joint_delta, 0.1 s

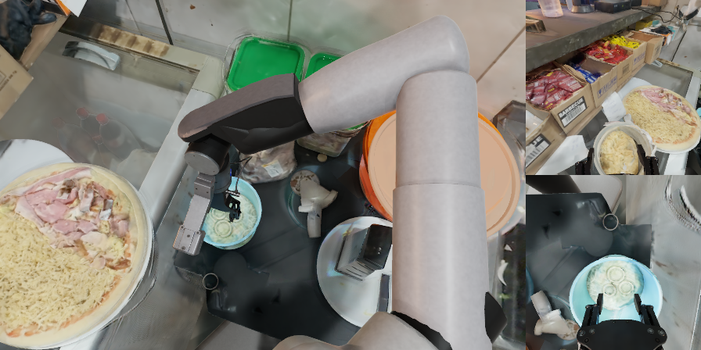R joints 105 47 -129 -106 25 20 55, 354 -170 134, -5 10 -99, 89 45 0, 50. L joints 73 64 -100 -116 -69 56 -43, 365 421 451, 74 -33 -59, -40 -92 1, 70. Camera 123 -92 885, 29 -25 -92, -67 -74 0

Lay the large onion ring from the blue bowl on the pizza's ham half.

R465482494519486486472501
